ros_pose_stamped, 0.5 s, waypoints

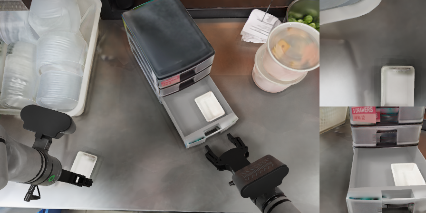R 300 -121 33, 72 39 -58, 48 -88 0, 61. L 202 241 77, 0 -1 -100, -25 -97 1, 61. Camera 147 -3 713, 36 6 -93, 3 -100 -5
right_pose: {position: {x: 0.3003, y: -0.1211, z: 0.0325}, orientation: {x: -0.862, y: -0.220, z: -0.443, w: 0.111}}
right_gripper: {position: 0.0615}
left_pose: {position: {x: 0.2018, y: 0.2409, z: 0.0773}, orientation: {x: 0.992, y: -0.128, z: 0.001, w: 0.005}}
left_gripper: {position: 0.0613}

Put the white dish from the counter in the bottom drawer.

right_pose: {position: {x: 0.3003, y: -0.1209, z: 0.0327}, orientation: {x: -0.862, y: -0.220, z: -0.443, w: 0.111}}
right_gripper: {position: 0.0618}
left_pose: {position: {x: 0.2020, y: 0.2515, z: 0.0726}, orientation: {x: 0.991, y: -0.135, z: -0.004, w: 0.001}}
left_gripper: {position: 0.0620}
